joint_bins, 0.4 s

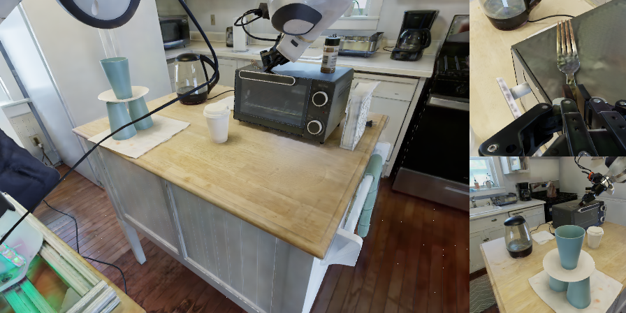R joints -37 54 17 -57 39 107 84, 786 -190 220, 38 68 -63, 85 -53 -6, 11. Camera 11 -564 405, 70 47 -53, 54 -84 -3

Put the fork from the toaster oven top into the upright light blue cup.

127 111 130 115 129 127 133 0
